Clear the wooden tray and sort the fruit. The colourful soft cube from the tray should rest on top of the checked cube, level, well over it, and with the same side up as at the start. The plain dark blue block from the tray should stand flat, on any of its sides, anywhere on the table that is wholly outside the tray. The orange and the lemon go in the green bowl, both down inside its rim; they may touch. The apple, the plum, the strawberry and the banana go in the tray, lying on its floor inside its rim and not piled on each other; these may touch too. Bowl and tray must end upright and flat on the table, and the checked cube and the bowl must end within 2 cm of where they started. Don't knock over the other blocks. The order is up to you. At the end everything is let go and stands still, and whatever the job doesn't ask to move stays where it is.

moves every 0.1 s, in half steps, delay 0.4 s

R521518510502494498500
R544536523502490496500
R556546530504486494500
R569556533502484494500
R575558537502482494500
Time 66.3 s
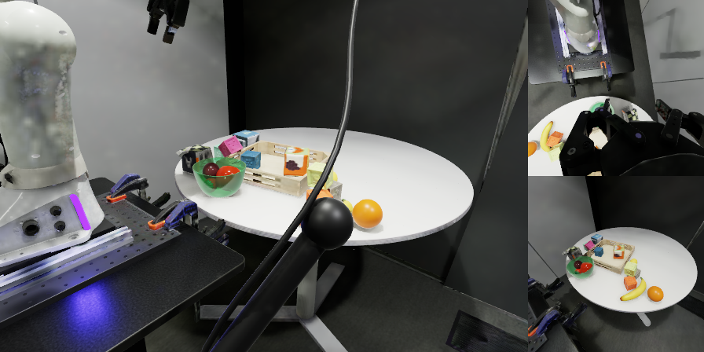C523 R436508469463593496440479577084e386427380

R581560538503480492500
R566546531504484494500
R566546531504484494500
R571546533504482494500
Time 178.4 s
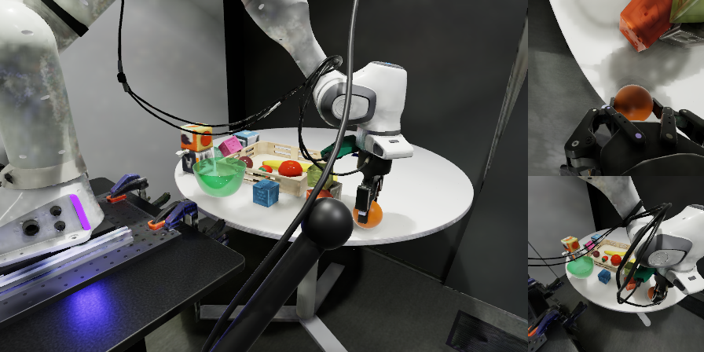C523 R561605431500600500553500585067e466468427

R389404540494504498490
R383440541494504496490
R388466534494504494490
R421480518493504492490
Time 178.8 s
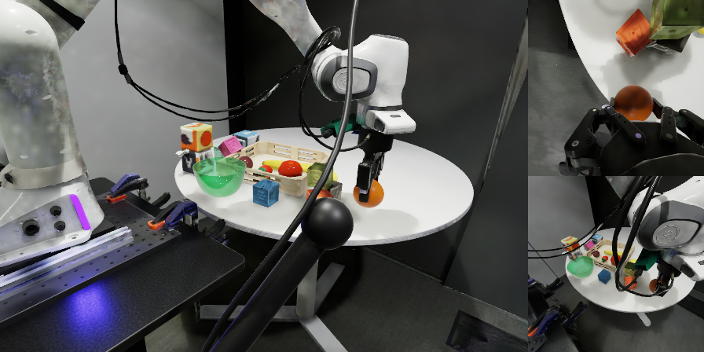C523 R560590434500600502552498586067e461459427

R429484515493506492490
R431480517495506492490
R428478525495506490490
R441478520495504492490
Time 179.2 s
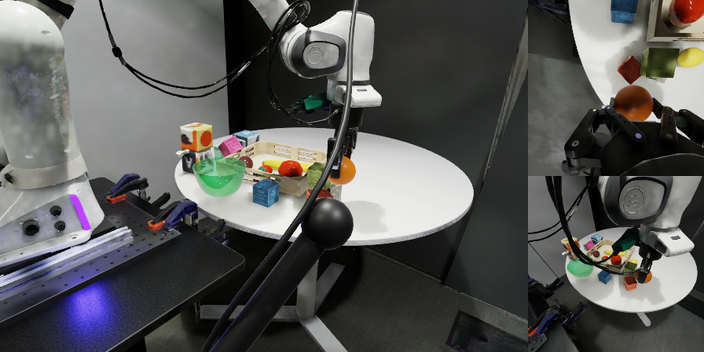C523 R543582443500600500551500586067e449447427

R440476525497504492490
R438476527497504490490
R432476531497506490490
R446476524497506490490
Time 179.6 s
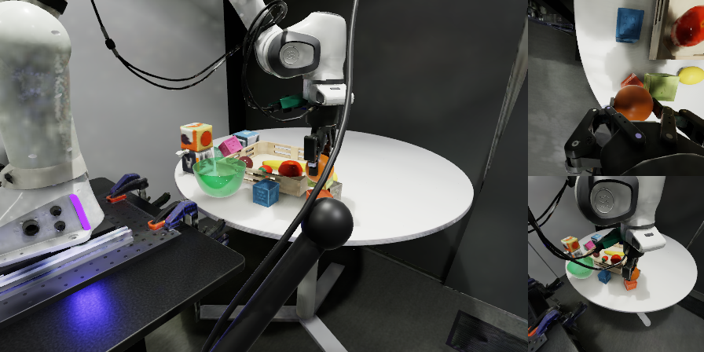C523 R532582447501600498551501586067e442442428

R442476528497504490490
R440476529499504490490
R434476533499506490490
R448476528499506492490
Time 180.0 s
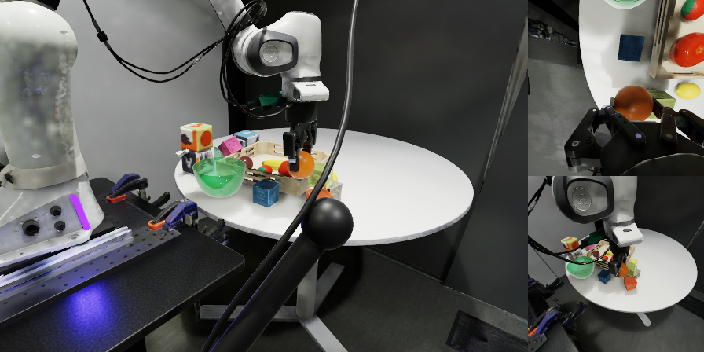C523 R521581452503600496551502586067e435438428

R446476530499506492490
R444476532499504490490
R439476537499504490490
R450476534501506490490
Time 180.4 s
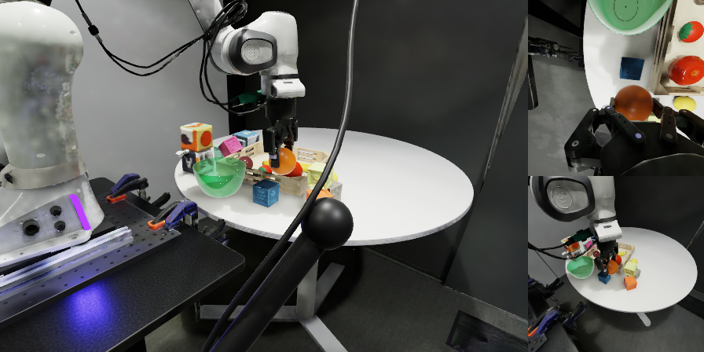C523 R509581457504600495551502586067e429435427

R449476536501506490490
R447476536503506490490
R439476541501506490490
R452476534503506492490
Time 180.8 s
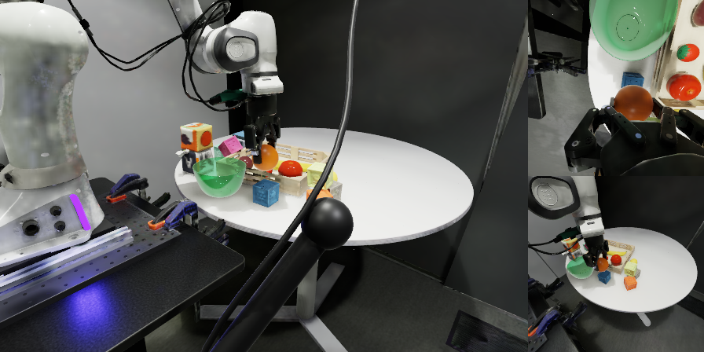C523 R498580462506600493551503586067e424433425

R451484538503506492490
R451490538503506490490
R441498542501506490490
R455498537501504490490
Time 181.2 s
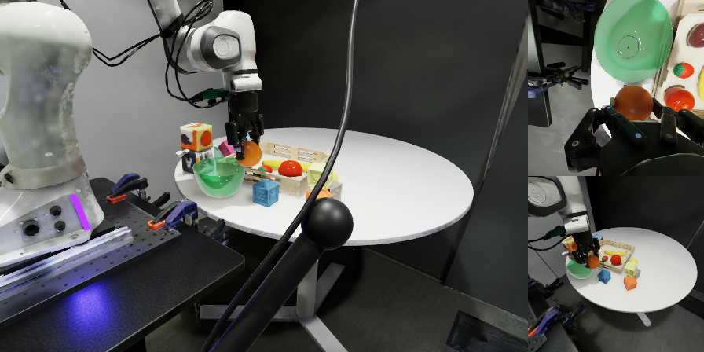C523 R487580467508599492551503586067e420431423

R466520535503504492490
R478540532504506494490
R484560527504506494490
R494558525502506496490
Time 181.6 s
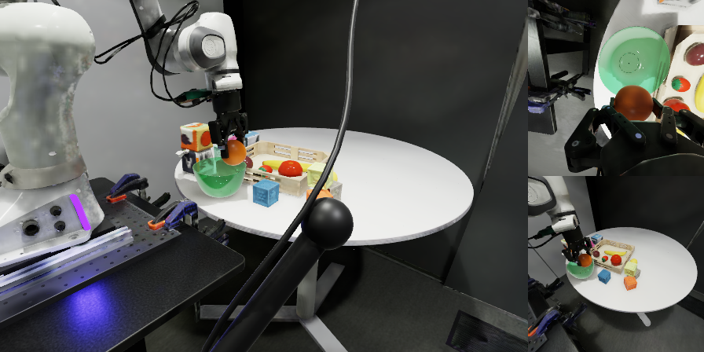C523 R477581471510599490551503586067e417430423

R506562522502506496490
R517558519502506496490
R527552518502506496490
R533546518502506496490
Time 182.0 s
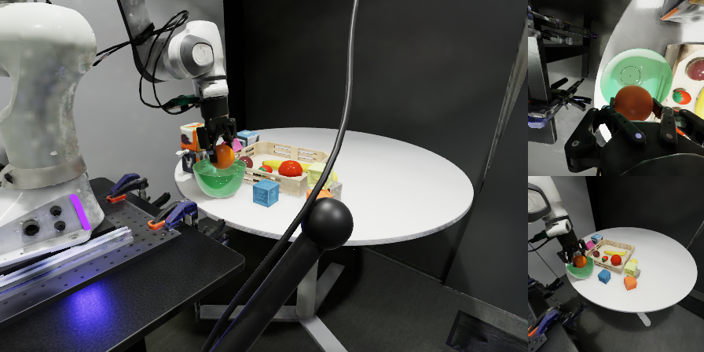C523 R470586474511599491551502586067e416431427

R535540517504504496490
R536526519504502496490
R534522520
R534518520
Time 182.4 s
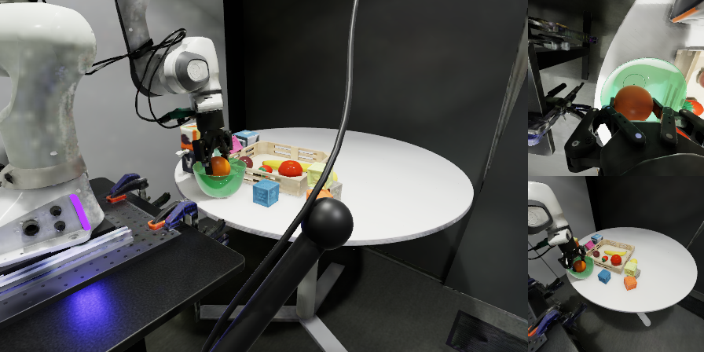C523 R467594474511599490552502585067e417435435

R532518522
R532520520
R532522520
R532520520
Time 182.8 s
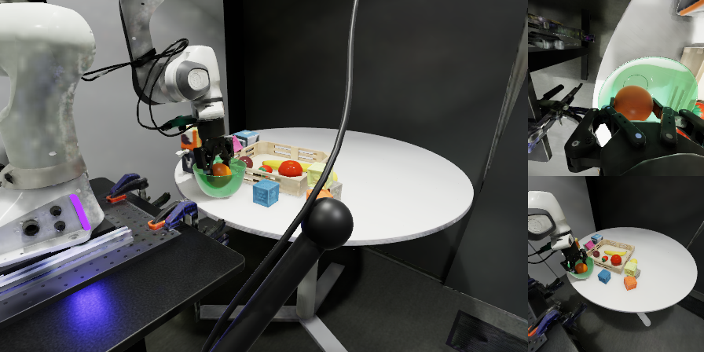C523 R468599474512599490552502585067e419438439

R530514520
R530508520
R530504520
R528502520
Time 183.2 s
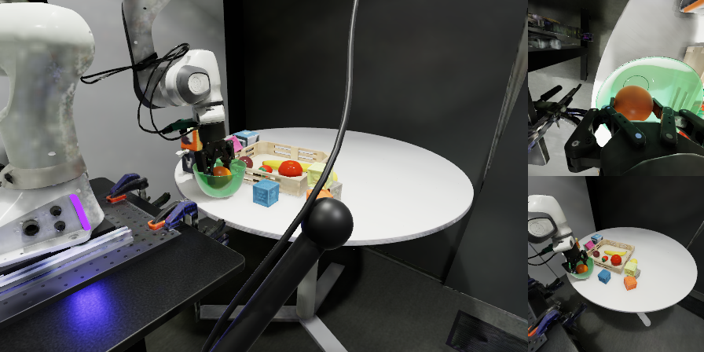C523 R468601474512599490552502585067e420440441

R528502520
R523502516
R517504511
R508504505
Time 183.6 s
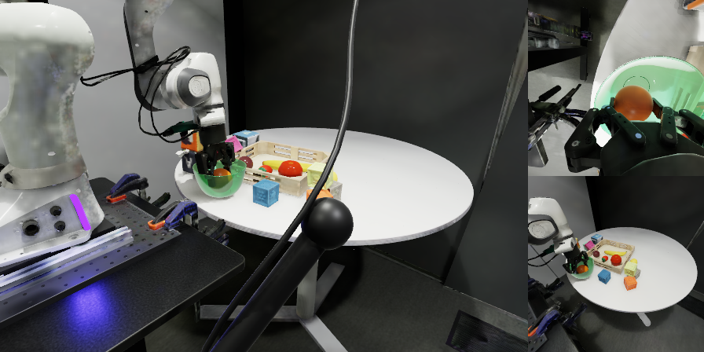C523 R469602474512599490552502585067e420441443

hold
hold
R496498498
R498496498
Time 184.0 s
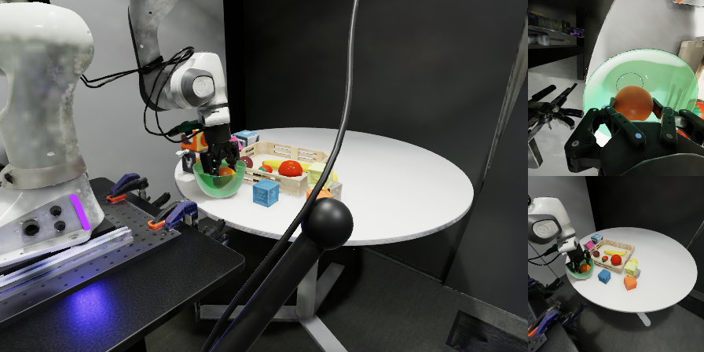C523 R472603476513599492553500585067e422442443

R498496498
R498496498
R498496498
R498496498
R498496498
R498496498
R498496498
R498496498
R498496498
R498496498
R498496498
R498498498
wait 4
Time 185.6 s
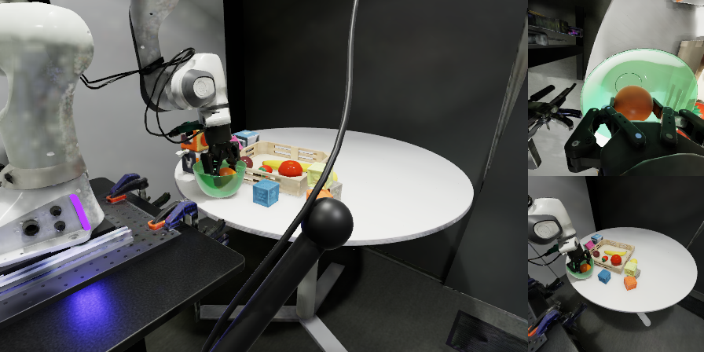C523 R472603476513599492553500585067e422442444

hold
R500500500500500500514
R500498500500500500511
R500498500500500500511
hold
R498472500
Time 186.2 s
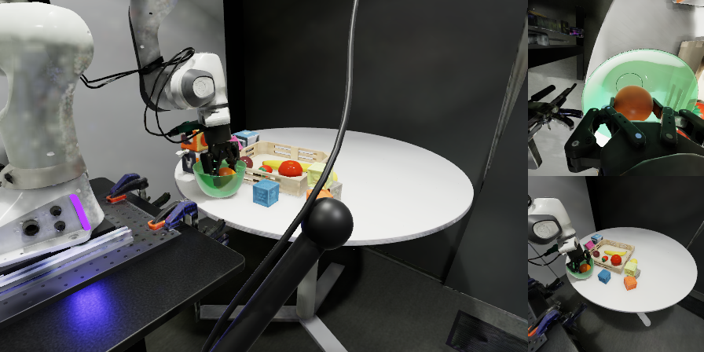C523 R472603476513599492553500585067e422442443

R494448502
R502410506
R511382511
R539402511500506502500
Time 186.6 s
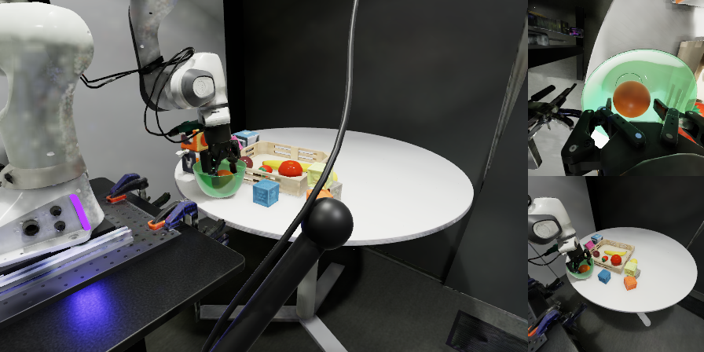C523 R472602476513599492553500585078e421441443

R563434511502514504500
R585468512502518504500
R601496513500518506500
R607510516500516506500
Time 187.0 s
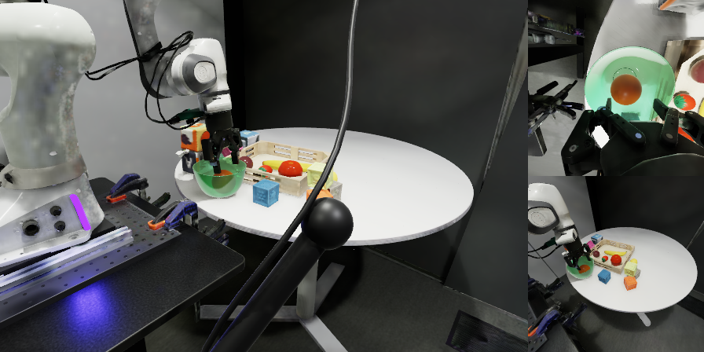C523 R474592478513599492553500585078e418436437

R610520522498514506500
R584524522498510504500
R584528524498510504500
R586528526498510504500
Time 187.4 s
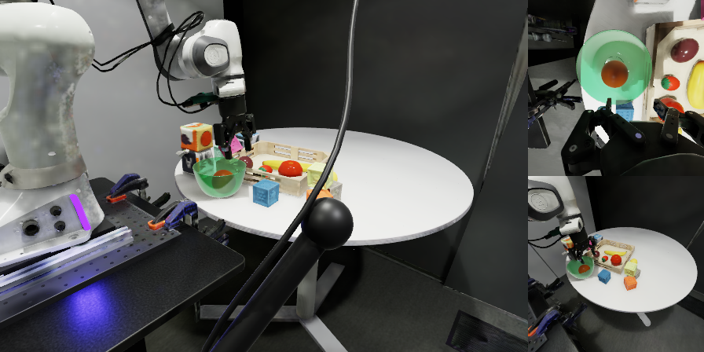C523 R484584479511599495560498580078e419434431

R598526527498512506500
R580526522498510506500
R584526522498510506500
R588530524500510506500
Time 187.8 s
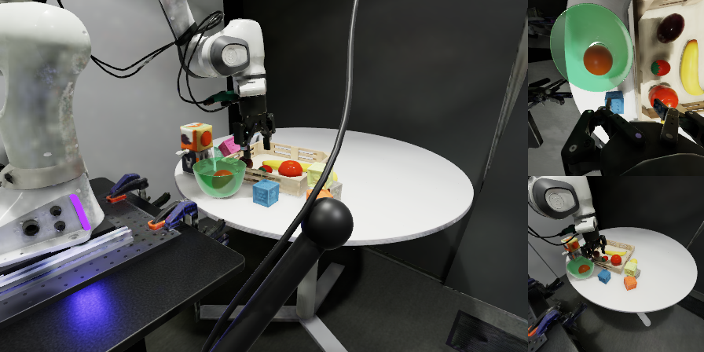C523 R496584480509600496565497576078e424437434

R598530527500512506500
R580530522500510506500
R582532524500510506500
R586532526501512508500
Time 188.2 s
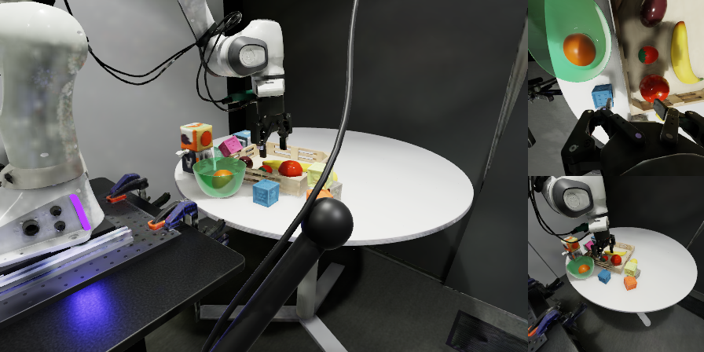C523 R508584482507600496570498572078e430441438

R596532529501512508500
R578532524501510508500
R582534524500510506500
R578538524501510508500
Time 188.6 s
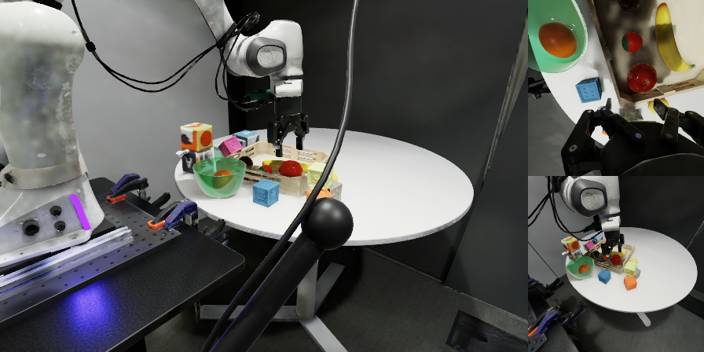C523 R519584483506600497574497567078e436446440

R578536524503510508500
R574536523503510508500
R558536520500508506500
R548536519500506506500
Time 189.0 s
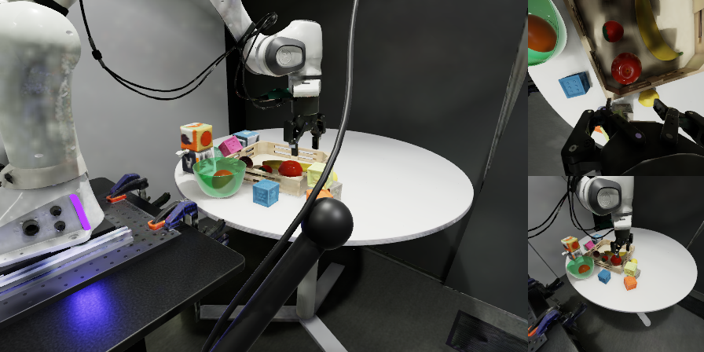C523 R530584485504600498578498563078e441451442

R538536519500504506500
R531534518500506506500
R529534514500506506500
R527532512500506506500
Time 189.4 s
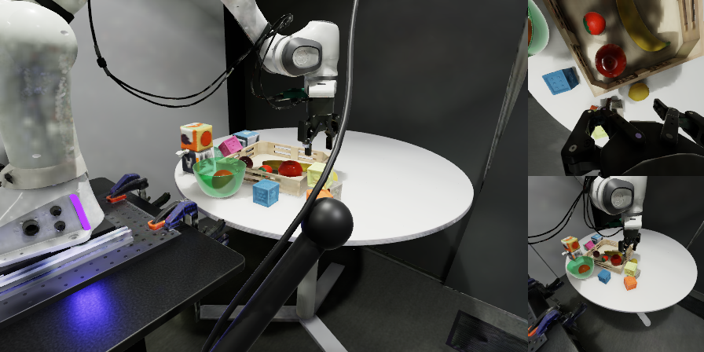C523 R540585486503600499581498559078e447457443

R525532512500506506500
R523532512500506506500
R521534512500506506500
R515534511500506506500
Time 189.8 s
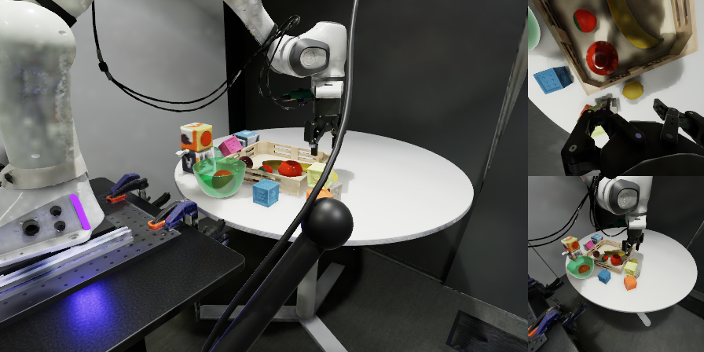C523 R544585488502600500581498558078e449460444

R509534509498504506500
R505532508498504504500
R503532508498504504500
R500532506498504504500
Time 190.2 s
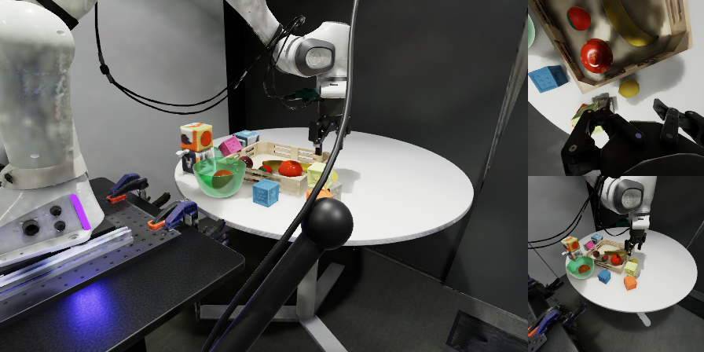C523 R547585488502600500582498557078e451462444

R500530506498504504500
R500528504
R502520502
R504510500
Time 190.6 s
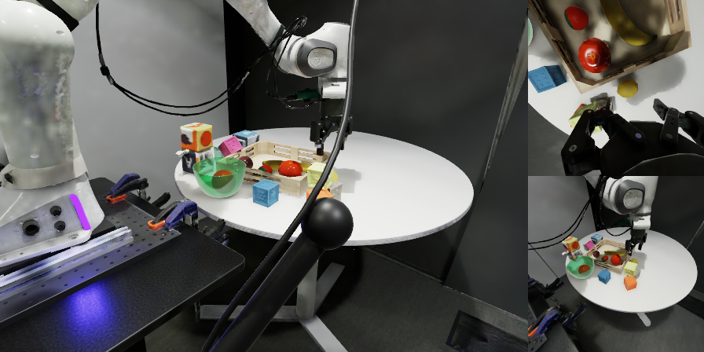C523 R548586489502600500582498557078e452463445

hold
R502494500
R498494498
R498494498
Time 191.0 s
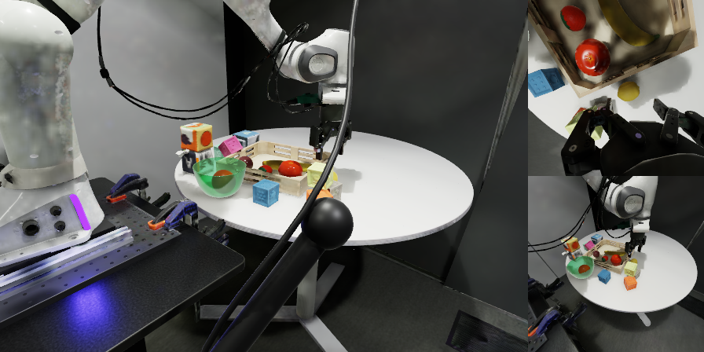C523 R548590489500600500583500556078e453466445

R496496496
R496498496
R496498496
R496498498
